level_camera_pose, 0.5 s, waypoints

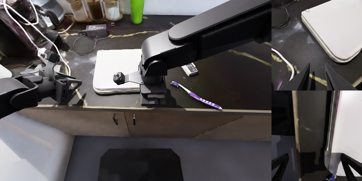R 42 364 205, 0 100 0, -5 0 100, 100. L -216 354 244, 41 65 64, 85 -2 -52, 29. Base. Camera 407, -1 86 50, 100 1 0
R511591301500600500495500600100 L446588311541565564585498448029 B500500500

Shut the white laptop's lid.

R511592301500600500497500600100 L438588313539571558584499445034
